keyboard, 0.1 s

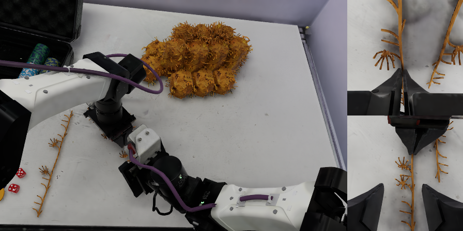R -2 673 232, -61 49 63, 71 -2 70, 55. L -45 701 297, -1 100 -2, 72 2 69, 3. Camera 717, 11 87 48, 99 -13 0

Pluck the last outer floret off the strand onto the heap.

R> f4 L> x3
